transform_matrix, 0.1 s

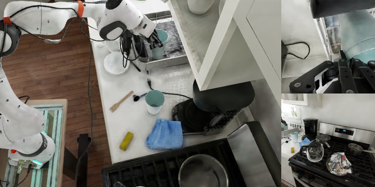R 610 398 192, 56 4 -82, 0 100 5, 6. Camera 473 -337 1136, 3 45 -89, 100 -6 0
matrix: -0.826 0.001 0.564 0.610 0.031 0.999 0.044 0.398 -0.563 0.054 -0.825 0.192; gripper: 0.006

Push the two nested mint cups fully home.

matrix: -0.822 -0.007 0.570 0.608 0.053 0.995 0.089 0.406 -0.567 0.103 -0.817 0.200; gripper: 0.000
